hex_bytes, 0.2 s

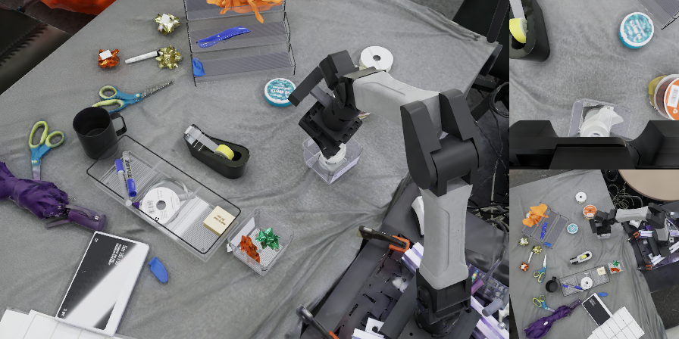R 173 1070 729, -26 94 22, 62 -2 78, 47. Camera 1151, 0 85 53, 100 0 0

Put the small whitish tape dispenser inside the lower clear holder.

7EF8008477F18027FB700
